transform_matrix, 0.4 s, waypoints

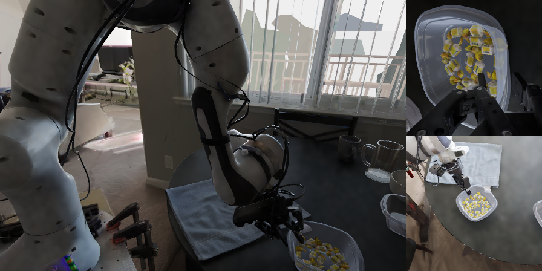R 518 -261 47, 35 -52 -78, -43 65 -62, 38. Camera 55 -508 557, 51 76 -40, 83 -55 0
matrix: -0.833 -0.432 0.346 0.518 -0.553 0.654 -0.517 -0.261 -0.003 -0.622 -0.783 0.047; gripper: 0.038

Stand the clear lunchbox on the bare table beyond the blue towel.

matrix: -0.833 -0.431 0.348 0.518 -0.554 0.646 -0.526 -0.262 0.002 -0.630 -0.776 0.046; gripper: 0.000
